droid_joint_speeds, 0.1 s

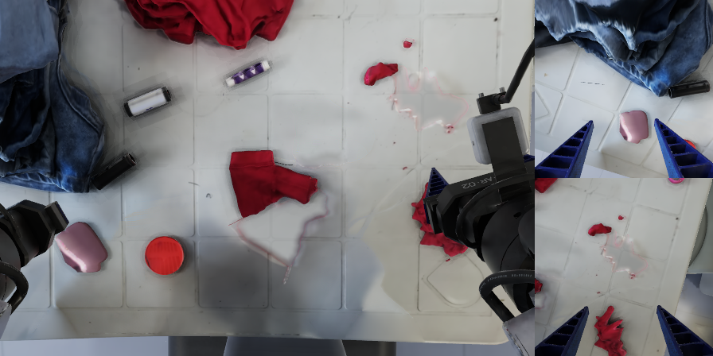R joints 2 -31 13 -142 -22 97 -75, 277 -212 133, 40 10 -91, 30 -95 2, 73. L joints 9 31 -7 -138 22 107 39, 201 283 94, 14 9 -99, 45 -89 -2, 68. Camera 311 -4 838, -7 1 -100, 1 -100 -1

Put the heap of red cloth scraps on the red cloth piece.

[-0.27, -0.24, 0.40, 0.21, -0.15, 0.29, 0.39, 0.29, -0.03, 0.21, -0.18, 0.12, 0.27, -0.05, -0.42, 0.35]
